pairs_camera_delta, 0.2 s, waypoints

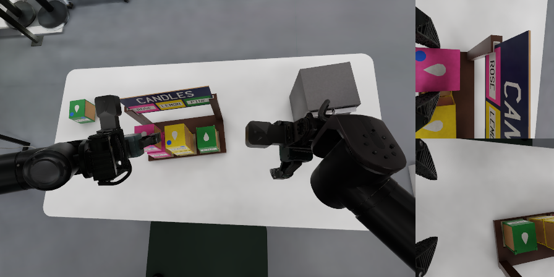R 172 45 685, -16 23 96, 4 -97 24, 81. L -191 -5 762, 11 -17 98, 99 -11 -13, 62. Camera 861, -15 -24 -96

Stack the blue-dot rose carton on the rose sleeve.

R: position x=+0 y=-1 z=+0 rotation rx=+0.1 ry=+0.0 rz=-0.1 grip=-1 | L: position x=+5 y=+4 z=+13 rotation rx=-0.2 ry=+0.0 rz=+0.1 grip=-7
